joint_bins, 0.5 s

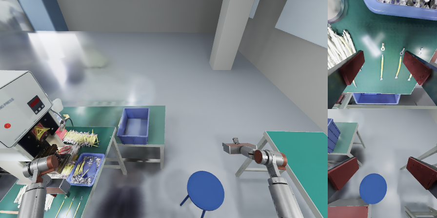R joints 109 -76 -86 -78 16 53 -8, 605 -441 167, 71 -3 -70, 0 -100 3, 84. L joints -95 -94 67 -91 6 94 23, 348 580 52, -1 0 -100, 0 -100 0, 68. Torso joints 308. Base. Camera 59 2 955, 75 -1 -66, 0 -100 0

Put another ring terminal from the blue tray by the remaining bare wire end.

128 128 128 128 128 128 128 255 128 130 133 114 125 143 124 254 128 128 128 128
